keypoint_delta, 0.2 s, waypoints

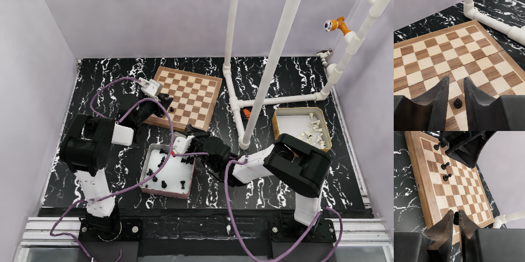R -37 837 502, -66 12 74, 43 -75 50, 8. L -112 848 642, 64 8 76, 77 2 -64, 18. Camera 969, -1 86 51, 100 1 0

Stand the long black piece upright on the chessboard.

R497485516519486520521506513 L501495499497501502503502497
